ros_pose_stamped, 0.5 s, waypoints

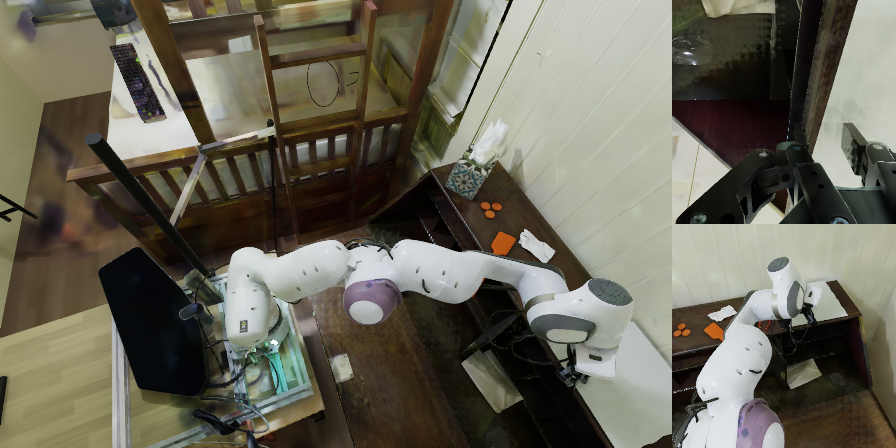R 718 -476 280, 9 -44 -89, 100 3 8, 32. Camera 116 -336 1182, 18 49 -85, 94 -35 0
pose: {position: {x: 0.7181, y: -0.4765, z: 0.2797}, orientation: {x: 0.683, y: 0.693, z: -0.129, w: 0.191}}
gripper: {position: 0.0323}

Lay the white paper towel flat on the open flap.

pose: {position: {x: 0.7275, y: -0.4778, z: 0.2700}, orientation: {x: 0.683, y: 0.694, z: -0.114, w: 0.200}}
gripper: {position: 0.0320}
